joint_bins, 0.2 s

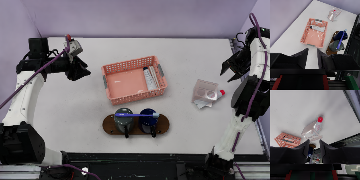R joints -20 122 123 -87 -4 33, 382 -408 161, 9 4 -100, -79 -61 -10, 42. L joints 5 82 77 -42 57 42, 351 203 265, 43 -80 -41, -88 -47 0, 33. Camera -167 0 952, 52 1 -86, 0 -100 -1

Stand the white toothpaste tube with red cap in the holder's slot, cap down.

123 138 135 128 129 138 124 128 128 128 128 128 128 100
